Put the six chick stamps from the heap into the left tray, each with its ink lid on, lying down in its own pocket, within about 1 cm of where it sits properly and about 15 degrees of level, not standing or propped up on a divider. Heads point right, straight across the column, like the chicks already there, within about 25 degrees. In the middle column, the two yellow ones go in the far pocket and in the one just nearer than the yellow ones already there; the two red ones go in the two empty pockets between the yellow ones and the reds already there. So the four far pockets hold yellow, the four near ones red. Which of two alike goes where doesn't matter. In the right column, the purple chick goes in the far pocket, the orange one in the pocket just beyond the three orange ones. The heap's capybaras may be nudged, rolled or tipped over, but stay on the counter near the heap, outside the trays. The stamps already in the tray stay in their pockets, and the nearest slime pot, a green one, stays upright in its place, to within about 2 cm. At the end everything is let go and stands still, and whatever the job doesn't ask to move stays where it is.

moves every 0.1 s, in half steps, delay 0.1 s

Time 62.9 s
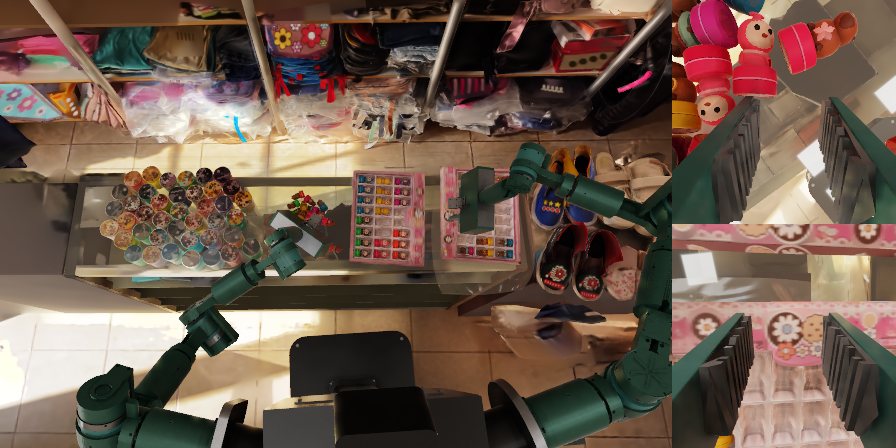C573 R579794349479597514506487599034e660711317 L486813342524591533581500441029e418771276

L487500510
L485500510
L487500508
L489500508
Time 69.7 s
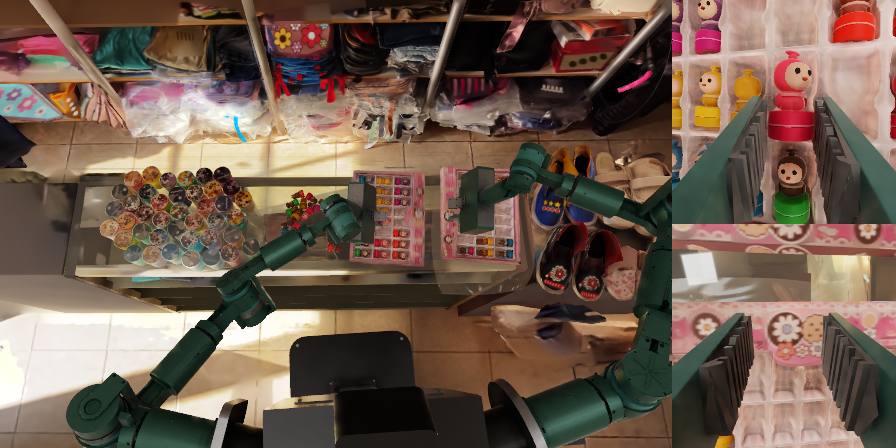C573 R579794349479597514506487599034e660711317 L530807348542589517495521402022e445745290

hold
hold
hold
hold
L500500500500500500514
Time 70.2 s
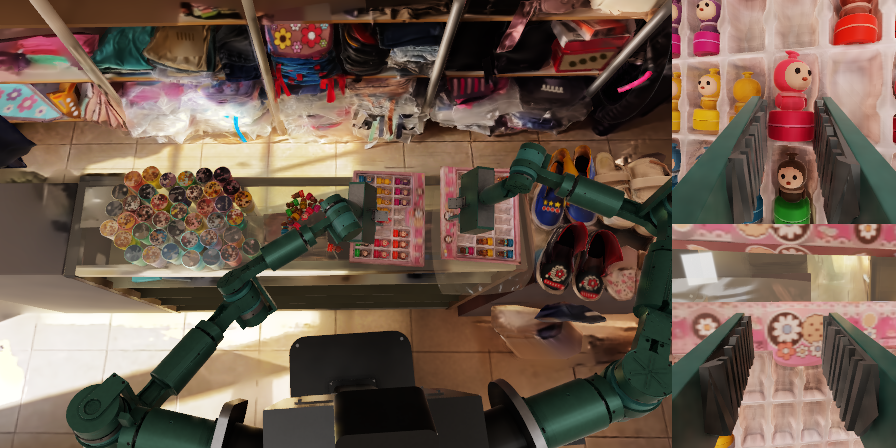C573 R579794349479597514506487599034e660711317 L530808348542589517495521402022e446745290

L500500500500500500507
hold
hold
hold
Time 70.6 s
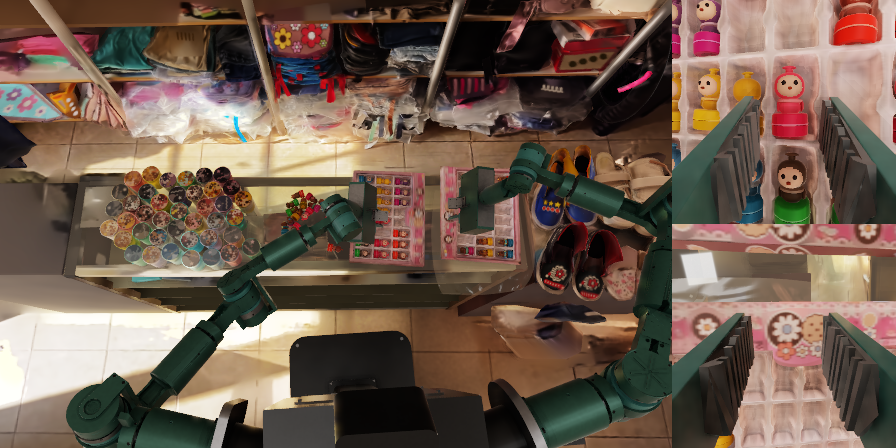C573 R579794349479597514506487599034e660711317 L530808348542589517495521402029e446745290

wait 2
L500490500
L500478500
L496452501500500500520
L490432502500498500520
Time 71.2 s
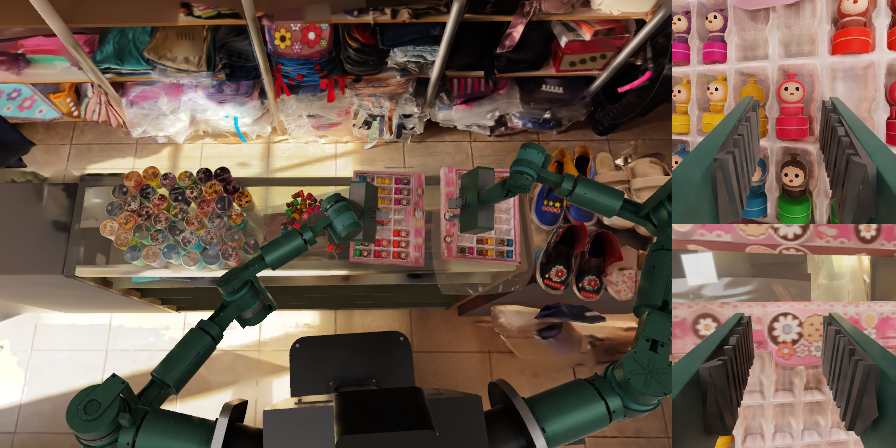C573 R579794349479597514506487599034e660711317 L530804348542589517495521402033e445744291

L468438505503514504512e459472539
L448452506505532507500e450468544
L439458509505536509500
L442456507505534509500
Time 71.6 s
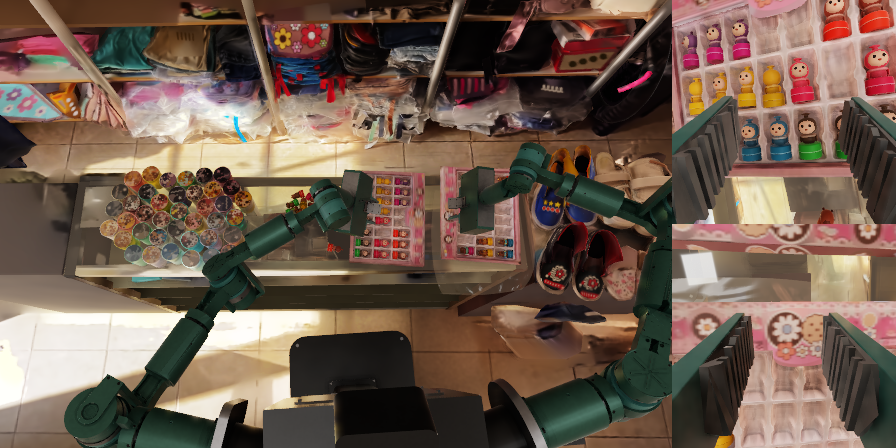C573 R579794349479597514506487599034e660711317 L523792348541590513480523405049e438739297

L468472503522562511500
L490492502538590510500
L500500500542596510500
L498500502540596510500e482480515
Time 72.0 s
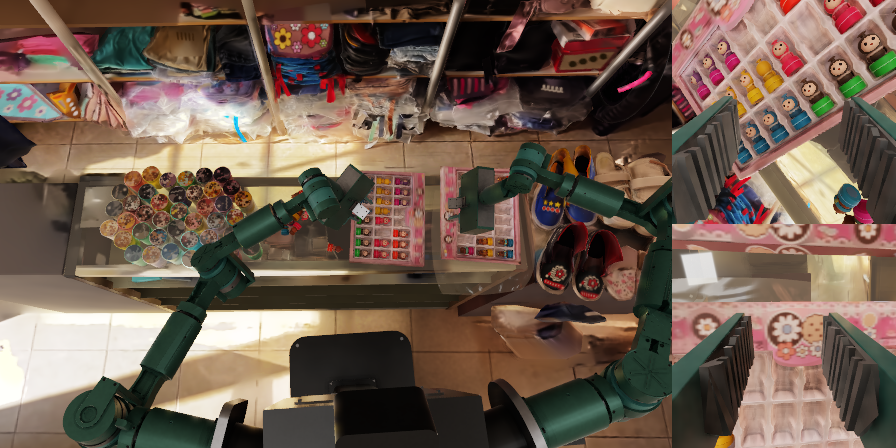C573 R579794349479597514506487599034e660711317 L517788348539591510433536435049e434735301

L500500500540596510500e484476515
L498498502542596510500
L498500502542596510500
L500500500540596510500
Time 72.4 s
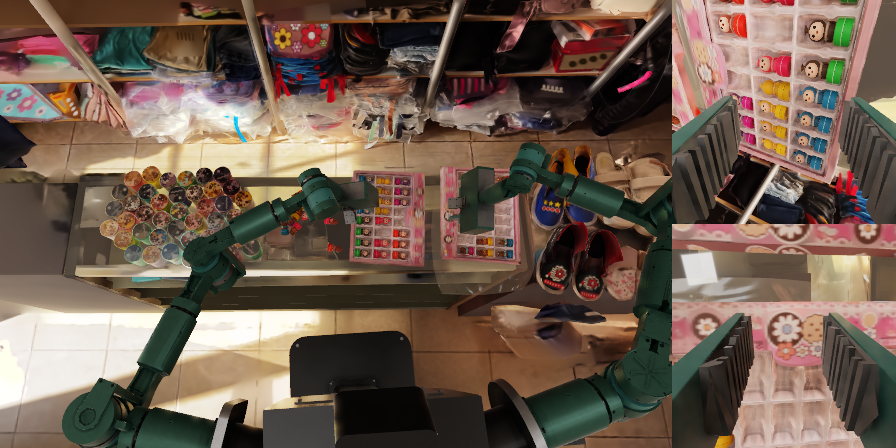C573 R579794349479597514506487599034e660711317 L517788349539592510408538511049e431731303

L500500500521554505500
L500498500504510499500
hold
hold
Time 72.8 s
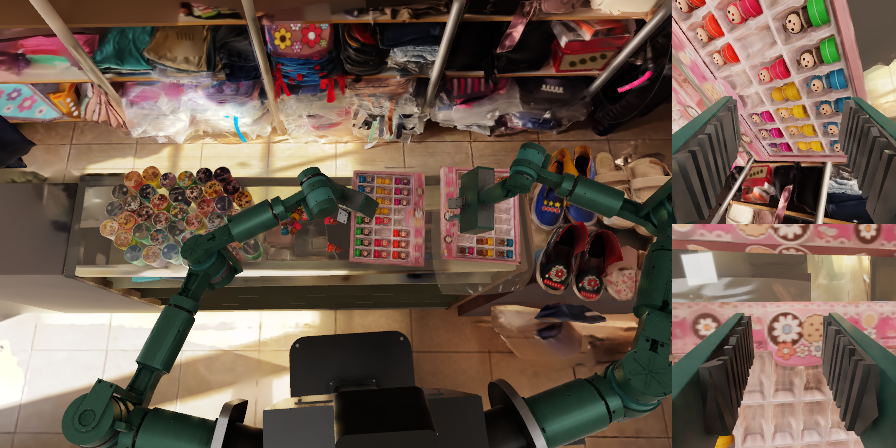C573 R579794349479597514506487599034e660711317 L517787349540591509417531545049e430730304

hold
hold
L480514503504504510500e500496502
L431546511507512529500e497490505
L376572521510518551500e493482507
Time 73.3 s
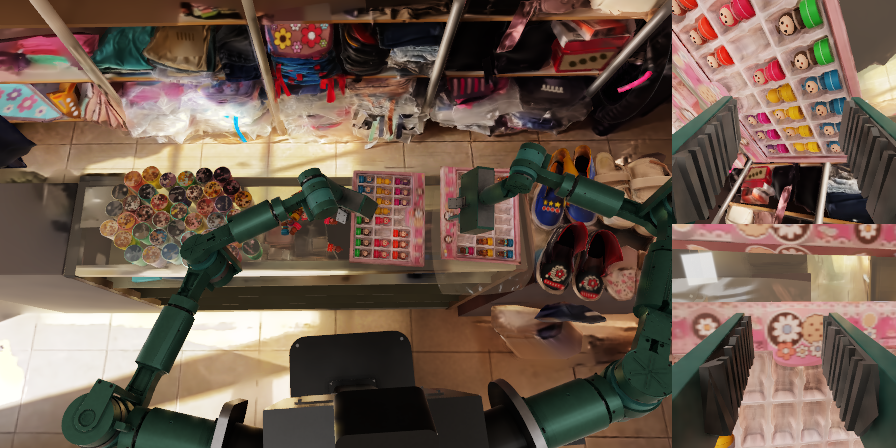C573 R579794349479597514506487599034e660711317 L514790349535593510416526548049e430729304

L341572529511520561500e489480510
L345552530509518557500e489482508
L390528521504510538500e493488505
L457510509500504514500e498494502
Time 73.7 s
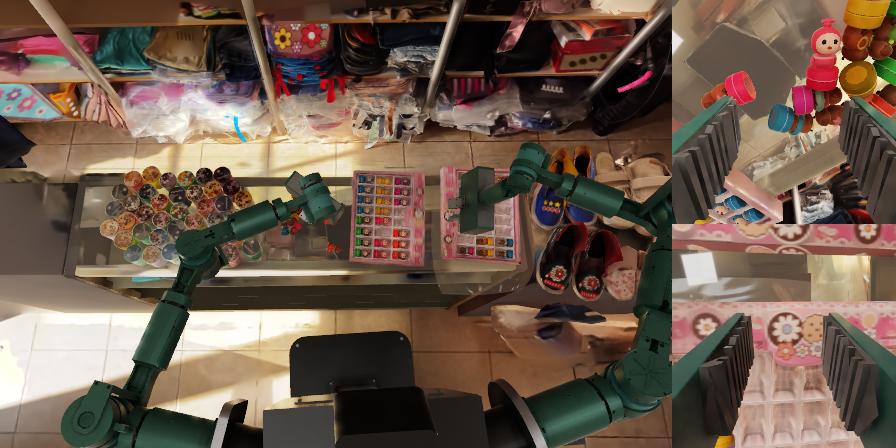C573 R579794349479597514506487599034e660711317 L484803354497599514420489559049e428726306

L492502501
hold
hold
hold
L502508498500496502478
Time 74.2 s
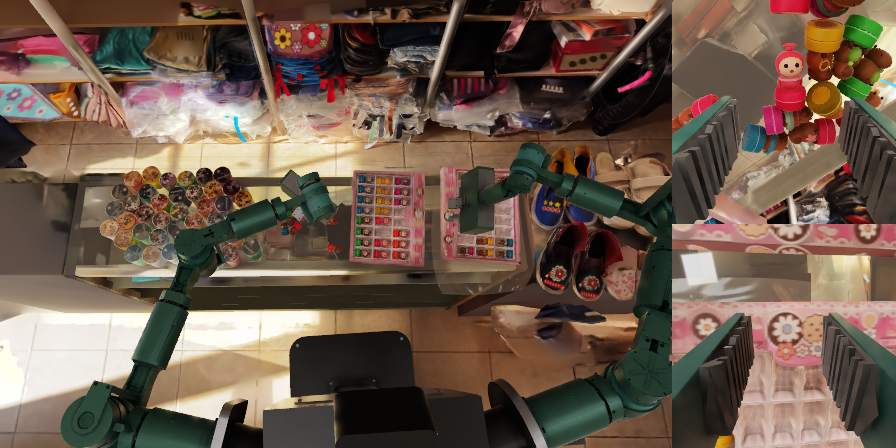C573 R579794349479597514506487599034e660711317 L480804355494599514421487560049e428725306

L503516495500492502478
L503512495502494500486
L502512498
L502516498
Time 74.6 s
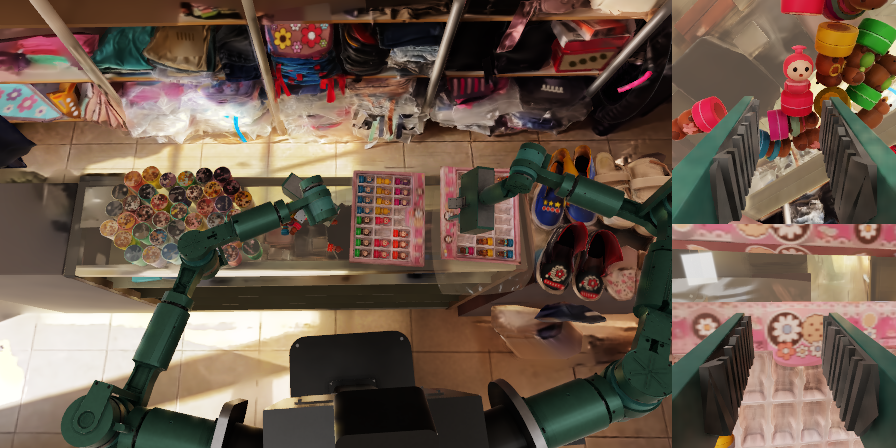C573 R579794349479597514506487599034e660711317 L481806354493599514419486557029e429726306

L502516498
L502512498
L500512500e504494501
L498512500e504492501
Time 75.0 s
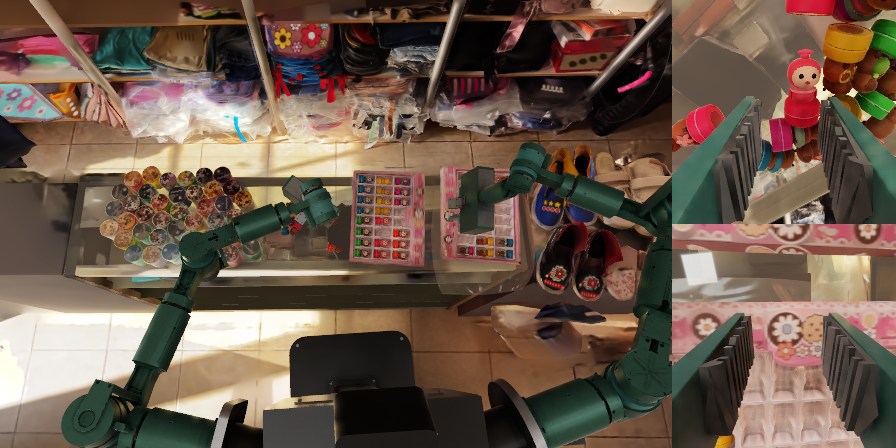C573 R579794349479597514506487599034e660711317 L481809354493599514419486557028e429728305

L498508502
L498508502
L500506500
L502504498
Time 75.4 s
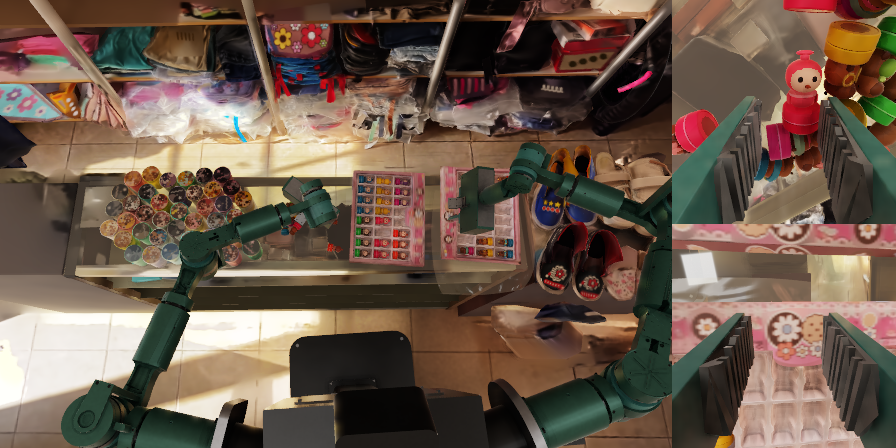C573 R579794349479597514506487599034e660711317 L481810354493599515419486557027e429727305

L504504497
L504506497
L504506497
L502506498
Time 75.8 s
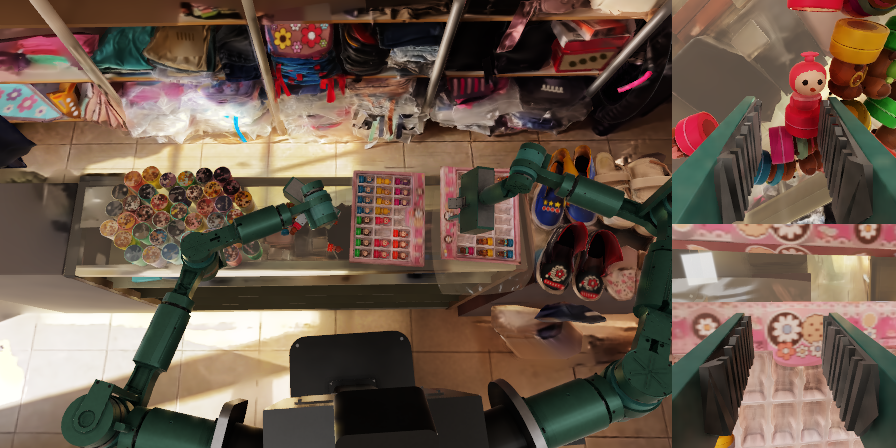C573 R579794349479597514506487599034e660711317 L481811354493599515419485557027e429728305

L502504498e506492501
L500500500
hold
hold
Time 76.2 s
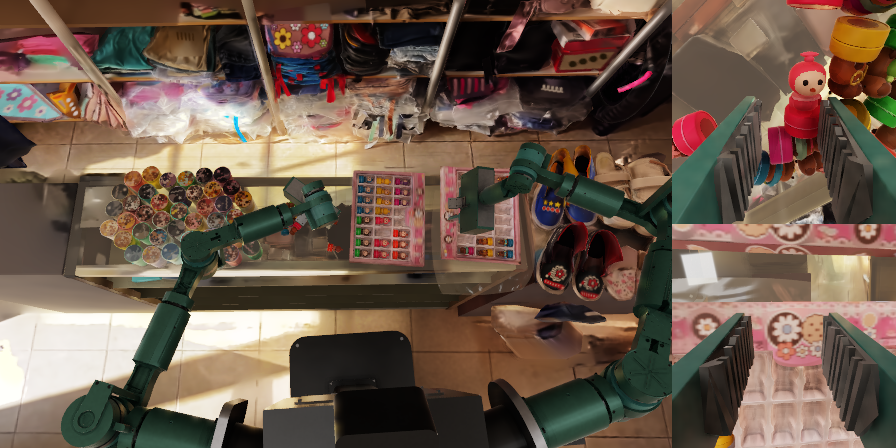C573 R579794349479597514506487599034e660711317 L481811355493599515419485557027e430727305

hold
L503502495
L507504493
L507504493
L507502493
L507502493
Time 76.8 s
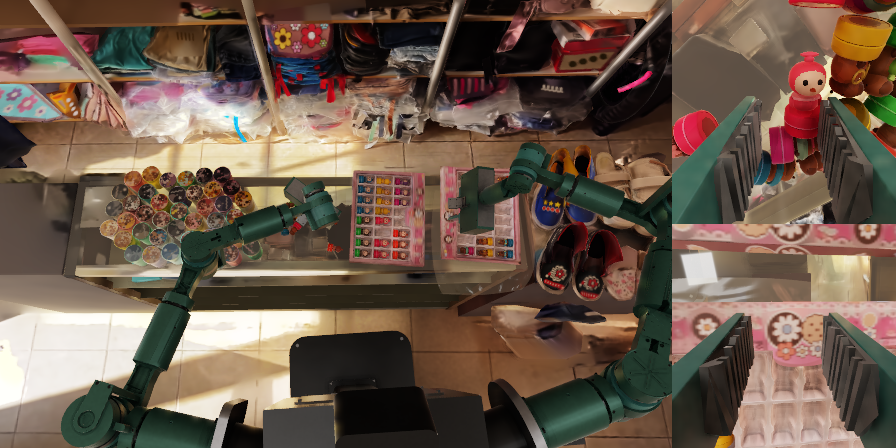C573 R579794349479597514506487599034e660711317 L482811354492598516419485557027e430727305

L507504493
L503506495
L502506498
L502506498
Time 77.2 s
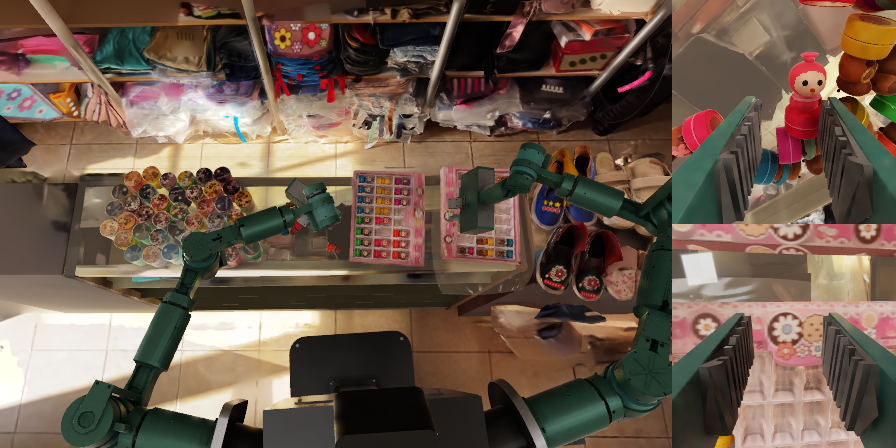C573 R579794349479597514506487599034e660711317 L483811354492598516419485557027e431727305

L501508496
L500500500
L500500500
L502502498
L501500496
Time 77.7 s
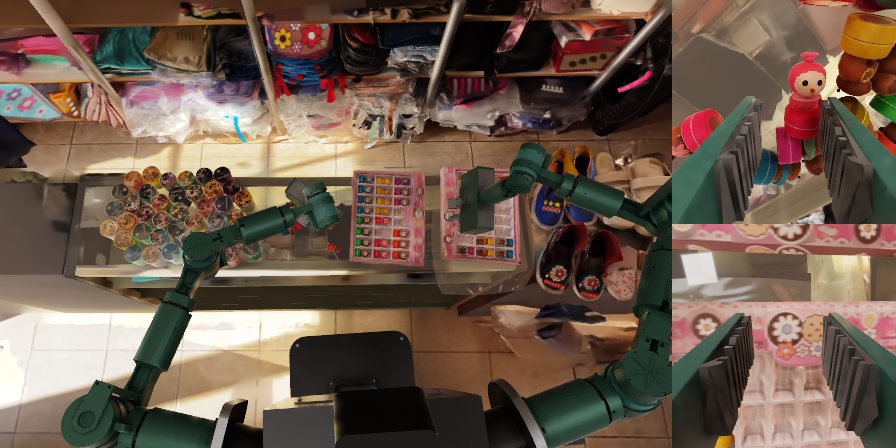C573 R579794349479597514506487599034e660711317 L483811354492598516419485557027e431727305

L499498496
hold
hold
L503484495
L505464495
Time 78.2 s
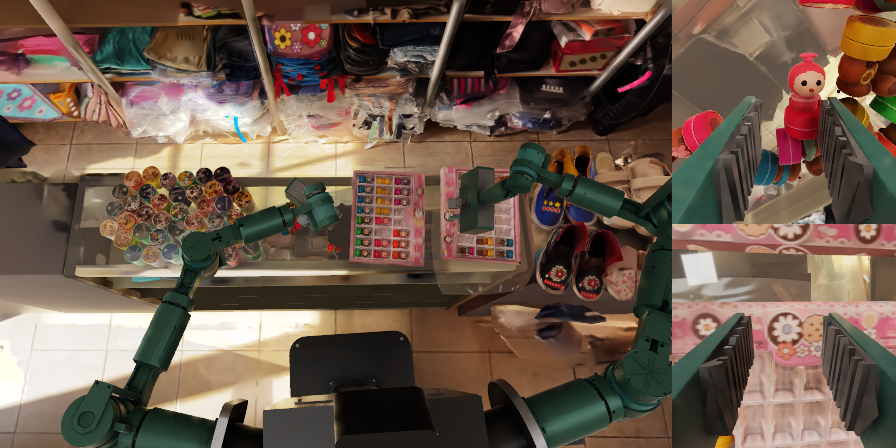C573 R579794349479597514506487599034e660711317 L483811353493599515419485557027e430726305

L505456495500500500522
L506456497502500500522
L504476499500500500514
L500492500
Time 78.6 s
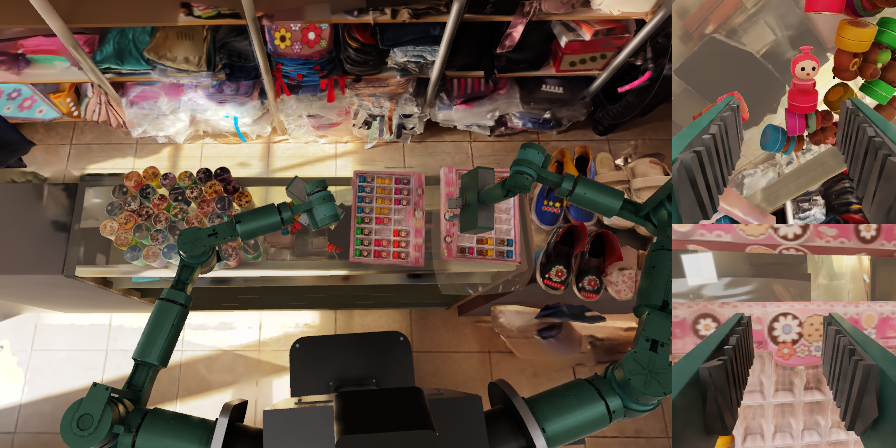C573 R579794349479597514506487599034e660711317 L484803352493599515419486557048e429723307

hold
hold
hold
hold
L500502498500500500478
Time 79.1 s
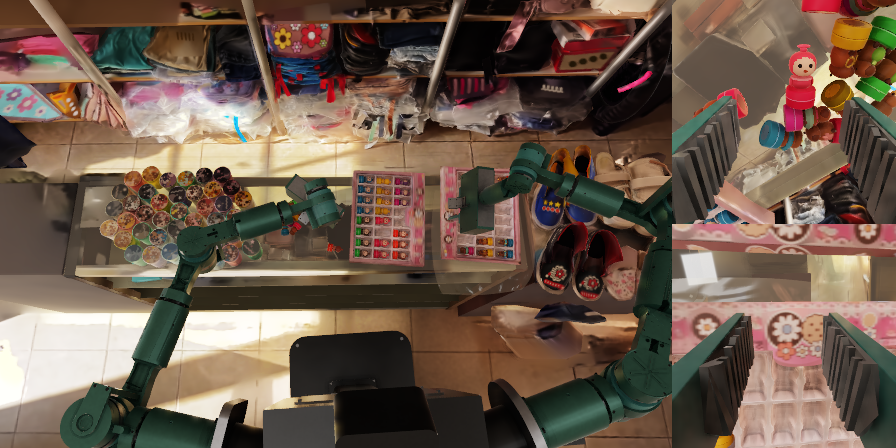C573 R579794349479597514506487599034e660711317 L484803353493599515419486557049e429722307

L498504498500500500478
L498502498500500500487
L498504498
L498504498
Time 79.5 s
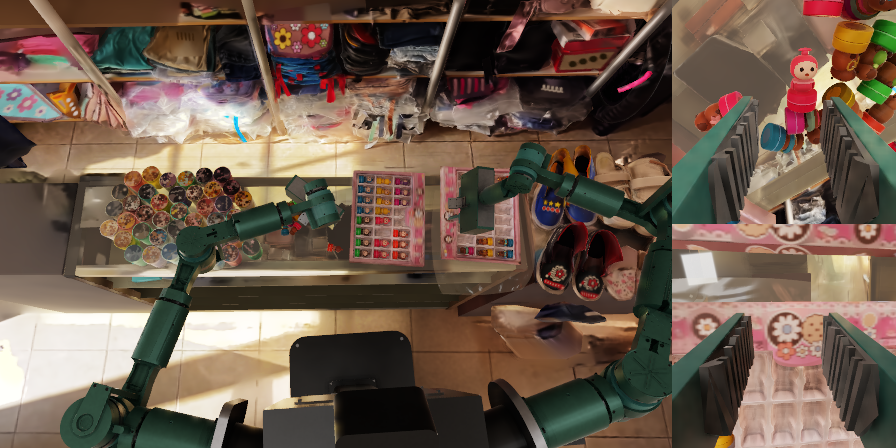C573 R579794349479597514506487599034e660711317 L484803352493599515419486557030e429722307

L495504497
L495504497
L498504498500502498500
L498504498
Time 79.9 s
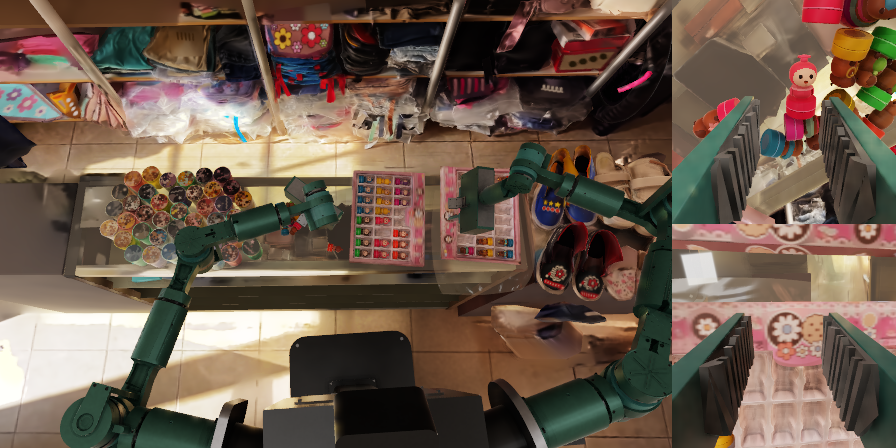C573 R579794349479597514506487599034e660711317 L483804351493599515419486557029e428723307

L496502499
L497502496
L498504498
L496504499
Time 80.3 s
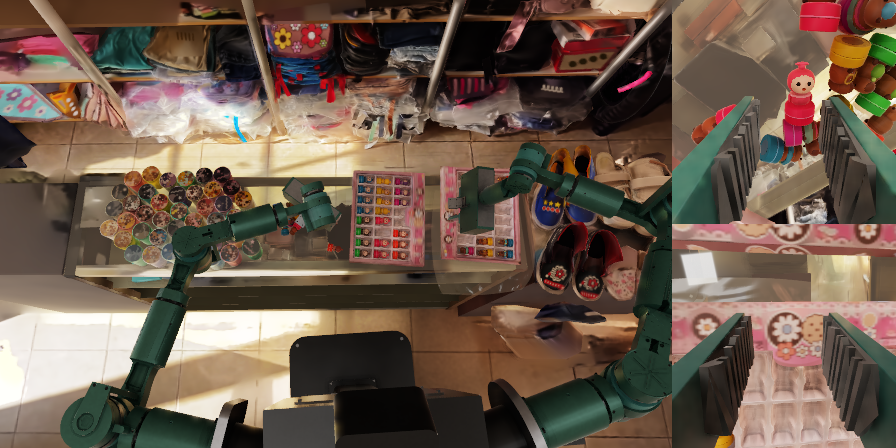C573 R579794349479597514506487599034e660711317 L482804351494599515420486558029e426723307

L495504497498502500500
L497504496
L498504498
L498504498
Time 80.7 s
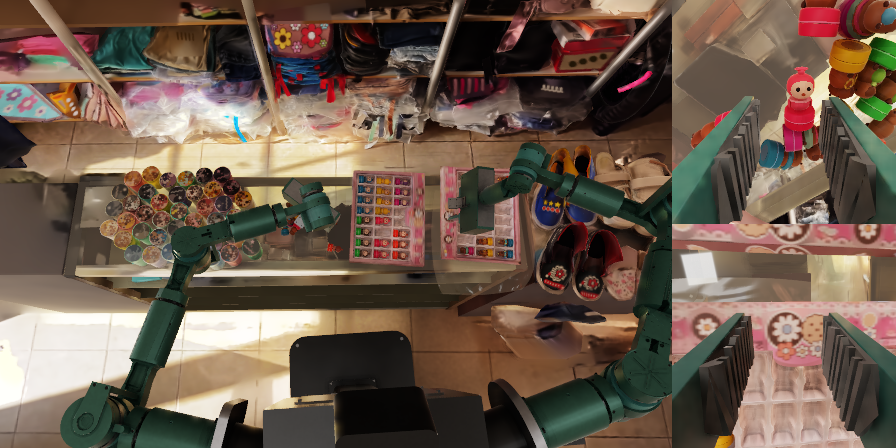C573 R579794349479597514506487599034e660711317 L482805350493599514420486559029e426724307

L498504498e492492503
L498504498e492492503
L498504498
L498504498
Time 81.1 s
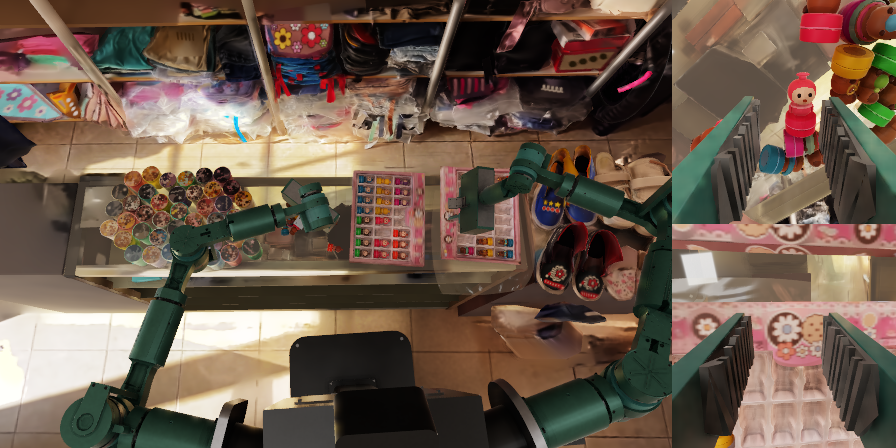C573 R579794349479597514506487599034e660711317 L481806350494599514420487559029e425723307

L498504498
L498504500
L498506498
L498504498
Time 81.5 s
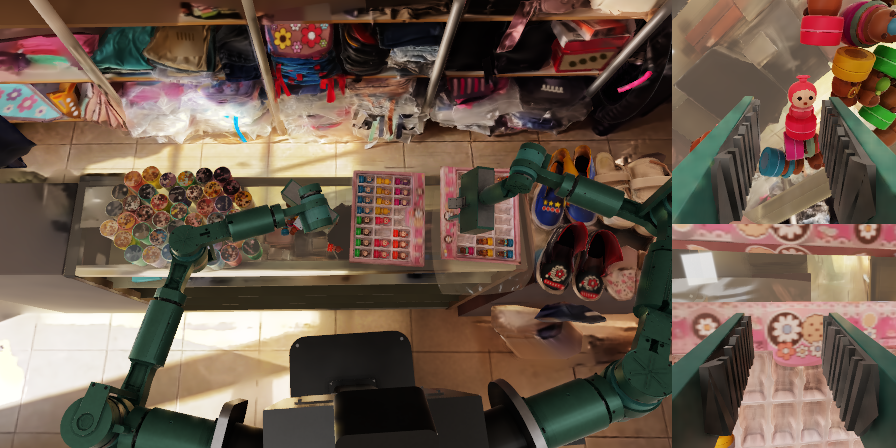C573 R579794349479597514506487599034e660711317 L481806350494599514420487559029e425723307

L498504498
L498506498
L500506498
L498504498
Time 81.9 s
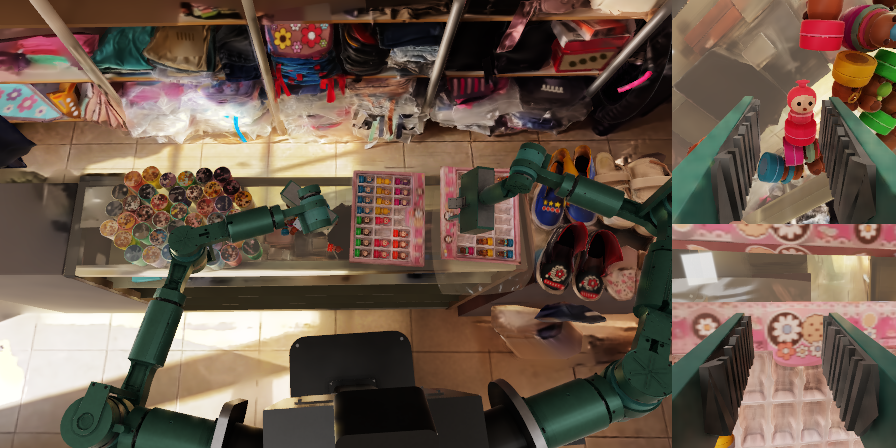C573 R579794349479597514506487599034e660711317 L481807349494599514420487559029e424724307

hold
L500504500
L500506500
L500506500
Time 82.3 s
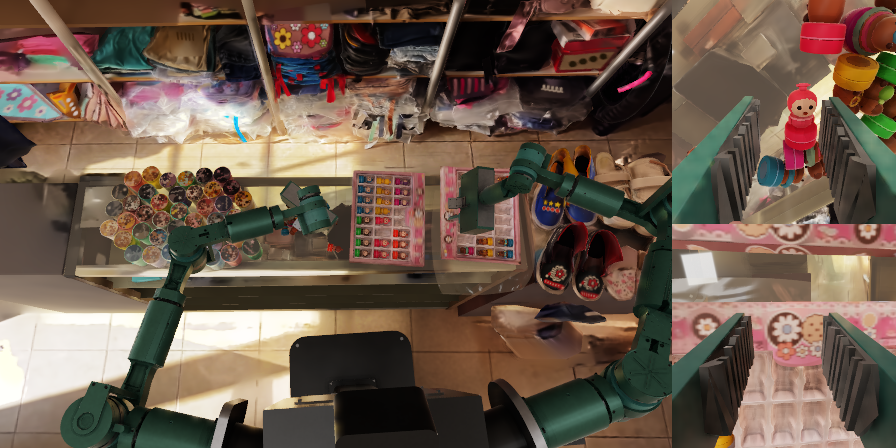C573 R579794349479597514506487599034e660711317 L480808349494599514420487559029e424724307

L500506500
L500504500
L498504500
L498506500
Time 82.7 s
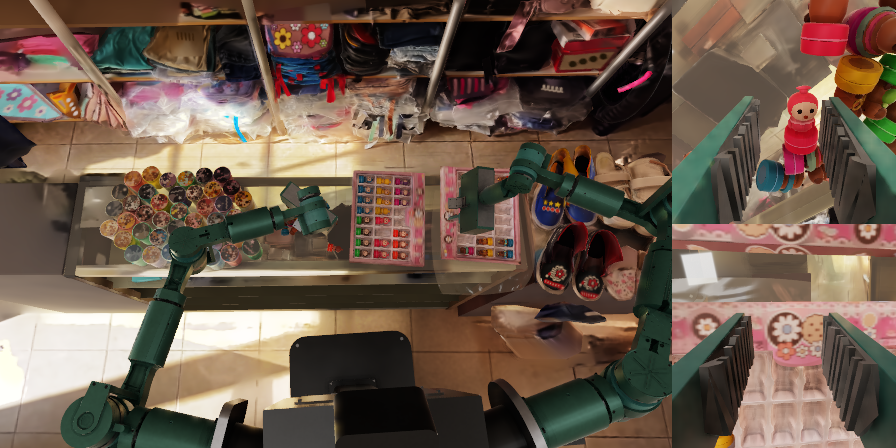C573 R579794349479597514506487599034e660711317 L480809349494599514420487558029e424725307

L500506500
L500506500
L500506500
L500506500
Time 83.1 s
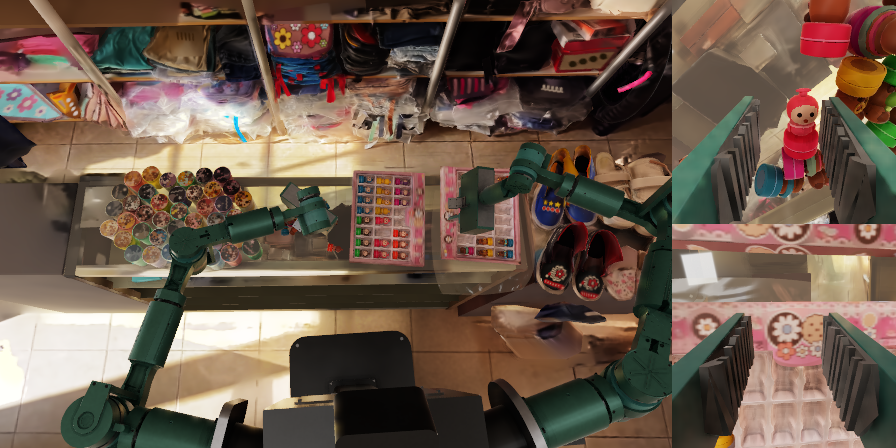C573 R579794349479597514506487599034e660711317 L480810349494599514420487558029e424725307

L500504500e496494503
L498506500e496494503
L498504500
L500504500
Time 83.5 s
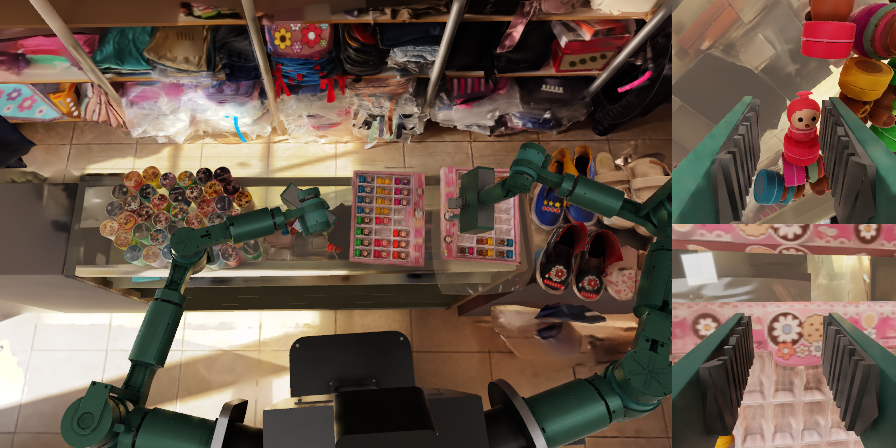C573 R579794349479597514506487599034e660711317 L480811350494599514420487559029e425725307

L500506500
L500506498
L500506500
L500506500
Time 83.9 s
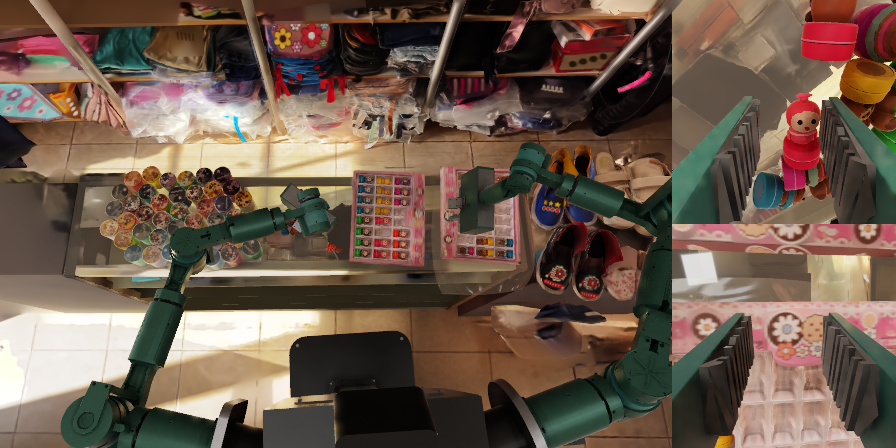C573 R579794349479597514506487599034e660711317 L480812350494599514420487559029e424725307

L498506500
L500504500
L500504500
L500506500
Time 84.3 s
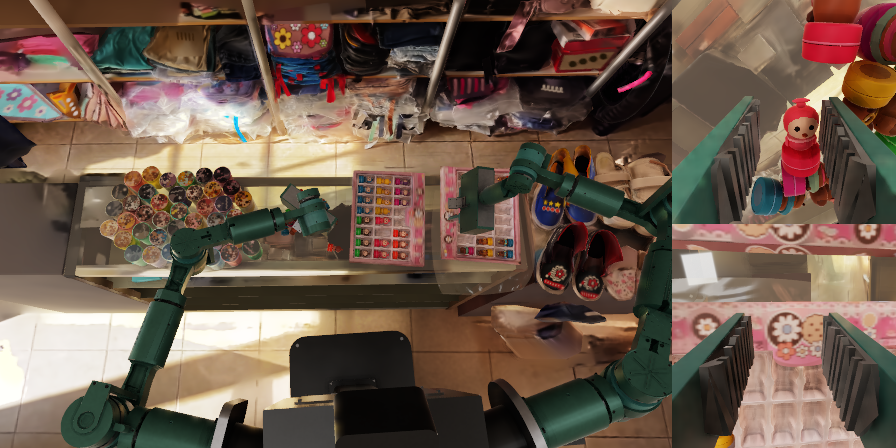C573 R579794349479597514506487599034e660711317 L480813350494599514420487558029e425726307

L500506500
L500506500
L498504500
L496502503
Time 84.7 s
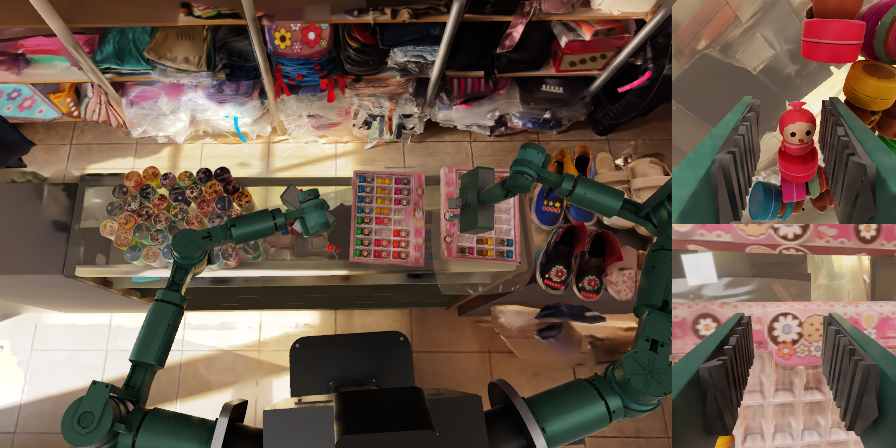C573 R579794349479597514506487599034e660711317 L480814350494599514420487558029e425726307

L497500505
L498500502
L498500502
L501500504
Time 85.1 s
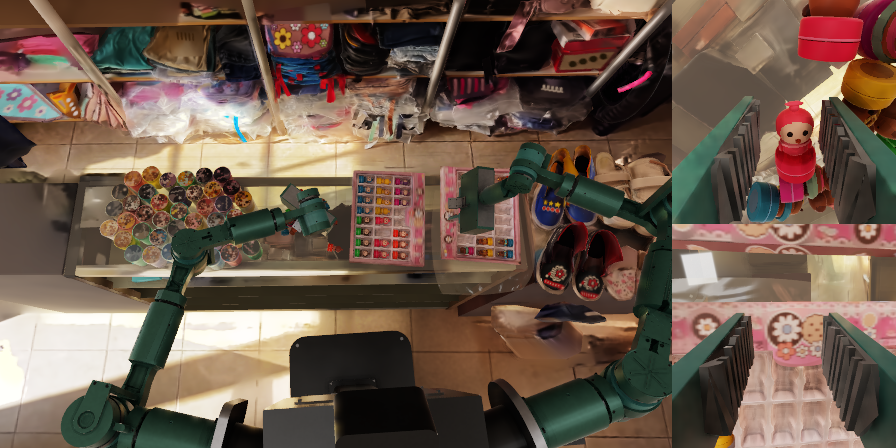C573 R579794349479597514506487599034e660711317 L480814350494599514420487559029e425726307

L501500504
L503500504e501490504
L503500504e503490504
L503500504
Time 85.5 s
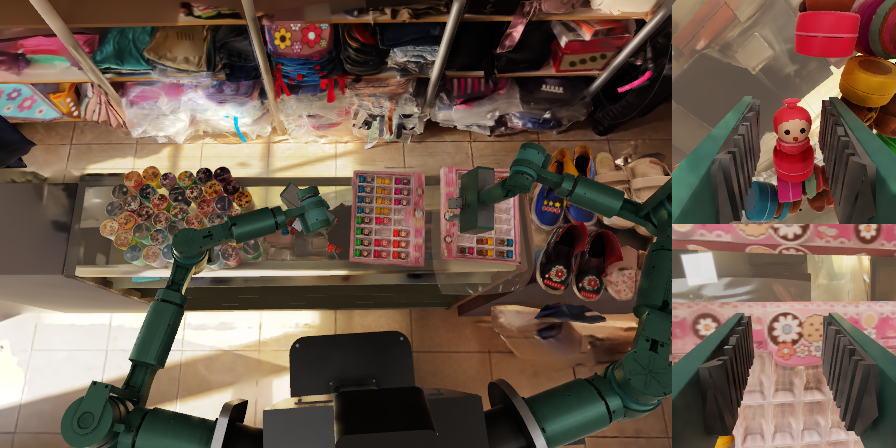C573 R579794349479597514506487599034e660711317 L480814351494599513420487559029e426725307

L503500504
L503502504
L503502504
L503500504
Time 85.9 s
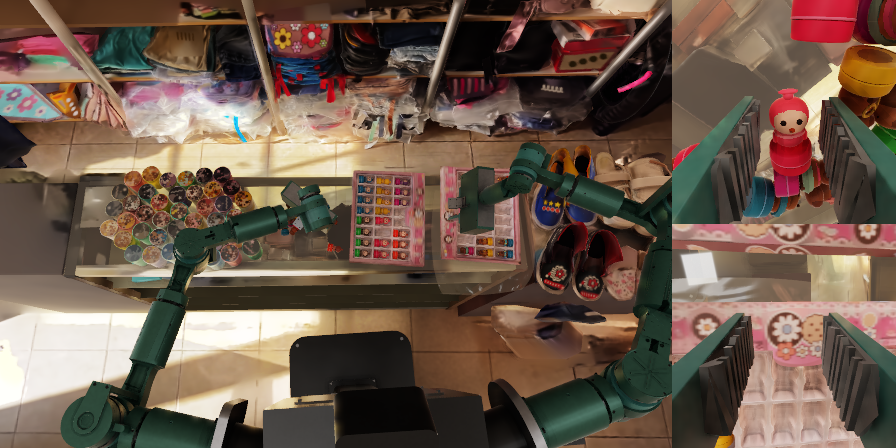C573 R579794349479597514506487599034e660711317 L480814352494599513420487559029e427725307

L505500503
L505500503
L503500504
L503500504
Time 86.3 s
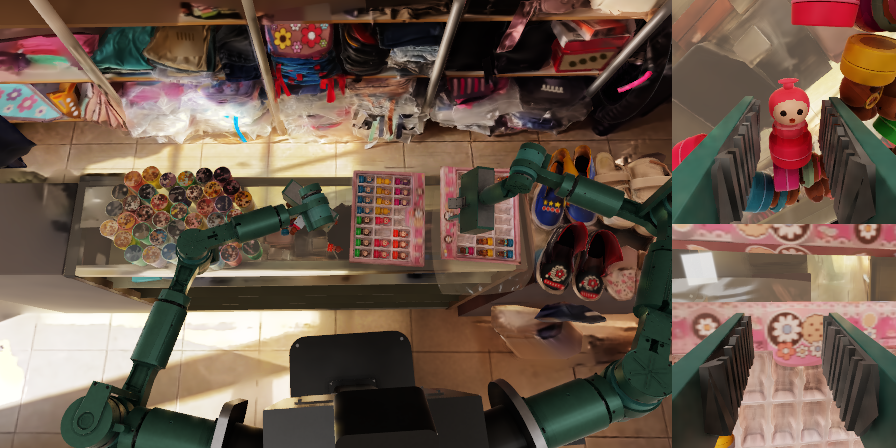C573 R579794349479597514506487599034e660711317 L481814353494599514420487558029e428725306

L503500504
L505502503
hold
Le496492503
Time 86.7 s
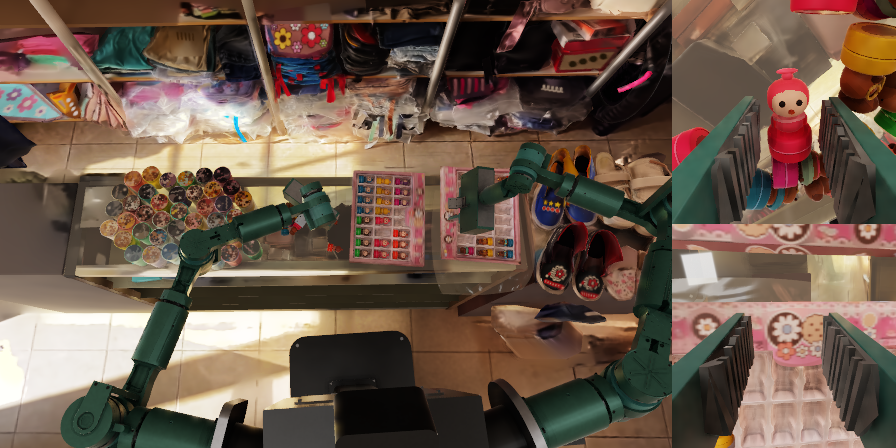C573 R579794349479597514506487599034e660711317 L481814354494599514420487558029e429725306

Le495492505
hold
hold
hold
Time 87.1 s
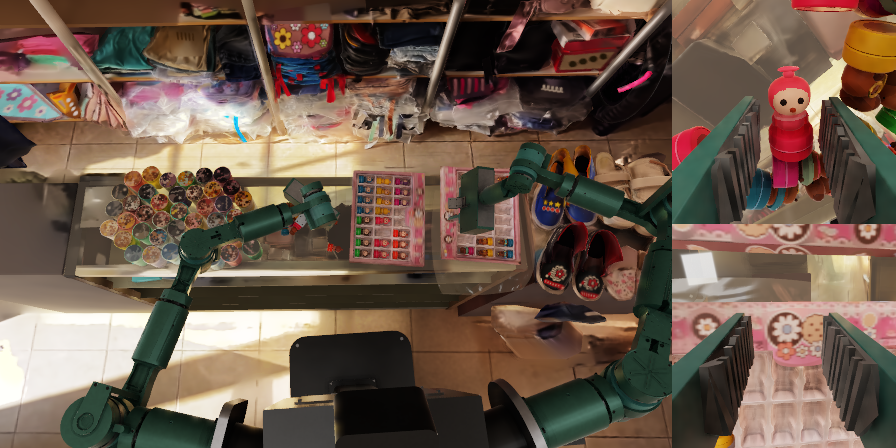C573 R579794349479597514506487599034e660711317 L481814354494599514420487559029e430724306

L498500500500500498489
L500500500500500498489
L500500500500500500494
L500500500500500500495
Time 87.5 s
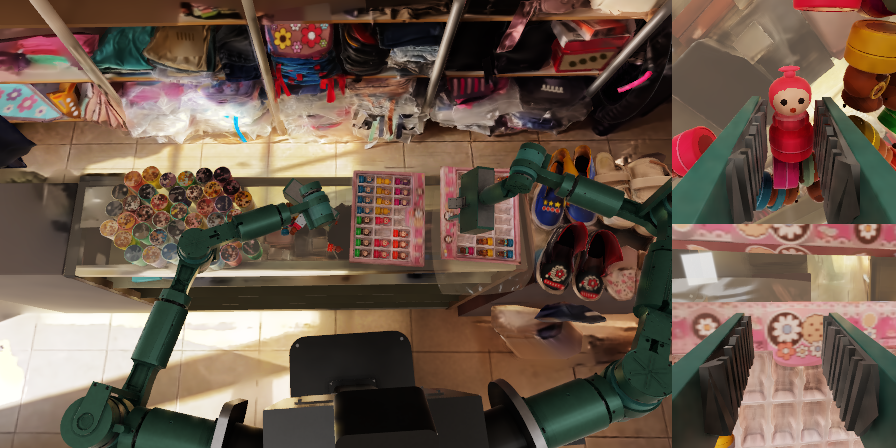C573 R579794349479597514506487599034e660711317 L482814354495599514420488559022e429724306

L500500500500500500495
L500500500500500500495
L502488498500500500505
L502478498
L506454497
L510434496
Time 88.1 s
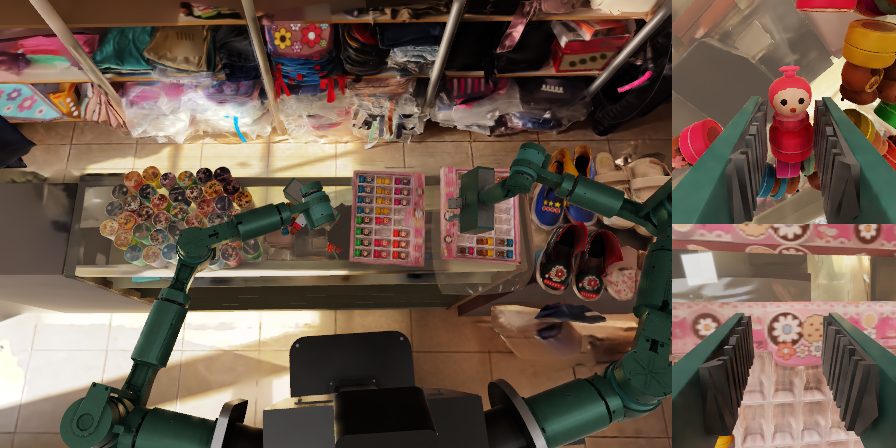C573 R579794349479597514506487599034e660711317 L482811353494599514420487559022e429722307

L529436493499484496500
L549450488499468492500
L535474491500434490500
L510492496504404487500
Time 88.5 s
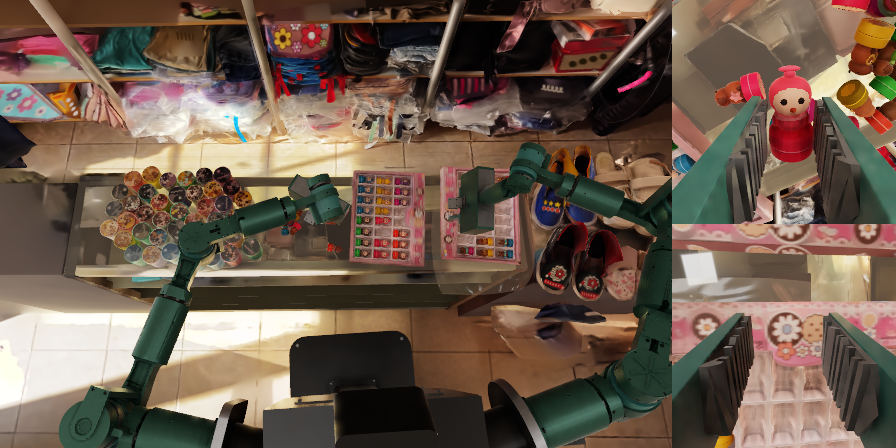C573 R579794349479597514506487599034e660711317 L489800352496599513409491541022e432716307

L498498500506396487500
L500500500506394489500
L500500500504396489500
L500500500504396487500
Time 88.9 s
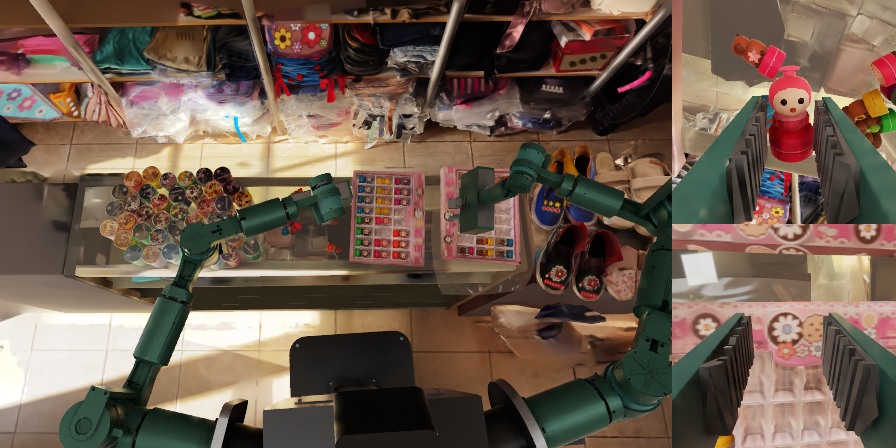C573 R579794349479597514506487599034e660711317 L489799351496599513407501464022e433717307

L500500500506394487500
L500500500506396489500
L500500500503444493500
L500500500500488498500
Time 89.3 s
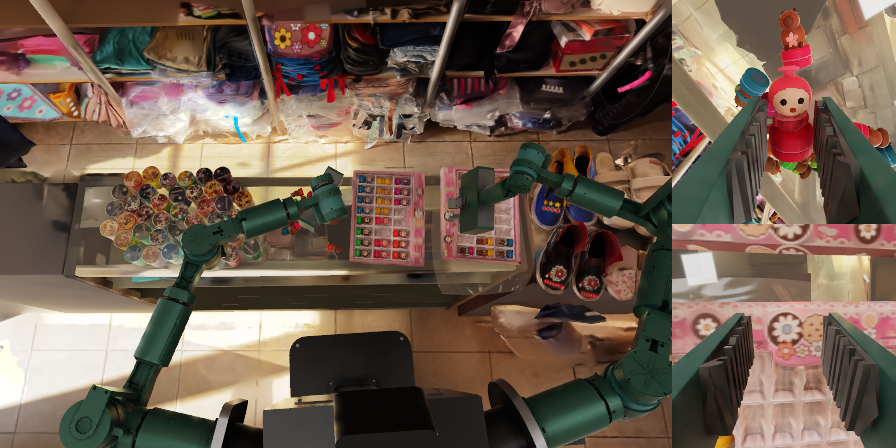C573 R579794349479597514506487599034e660711317 L489799351496599513456510411022e433718307

hold
hold
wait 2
L520504497501496496500e510502496
L569512487504486487500e536508486
